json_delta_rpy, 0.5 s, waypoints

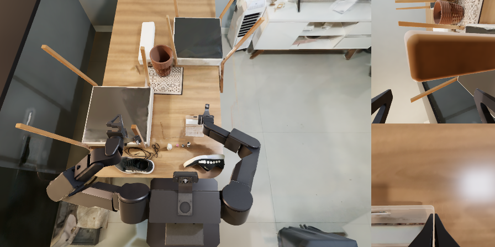R 527 -135 42, 45 -1 -89, -5 -100 -2, 2. L 342 299 450, 94 0 -34, -34 0 -94, 99. Camera 50 6 1293, 33 -1 -94, 1 -100 1

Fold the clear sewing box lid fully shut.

{"right": {"position": {"x": -16.0, "y": -1.8, "z": 18.0}, "rotation": {"roll": -0.1, "pitch": -20.9, "yaw": 2.3}, "grip": 0.00}}
